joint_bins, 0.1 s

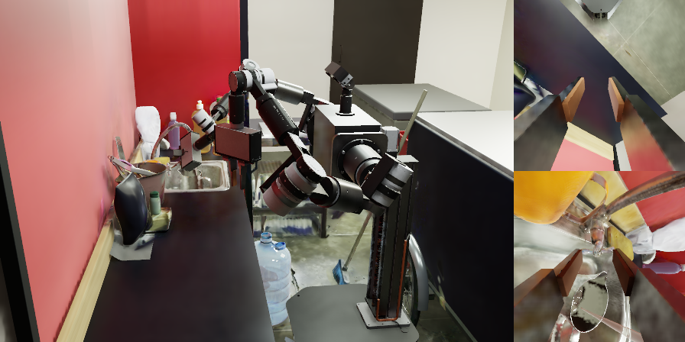R joints 19 99 -27 -63 70 93 52, 661 -266 75, 61 -54 -58, 4 -71 70, 35. L joints -32 53 -13 -90 -120 120 73, 430 445 251, -1 0 -100, -67 74 1, 28. Camera 512 1775 774, -9 -93 -34, -99 10 0

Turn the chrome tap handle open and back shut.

125 128 127 131 126 126 127 119 128 128 128 128 128 128 128 97
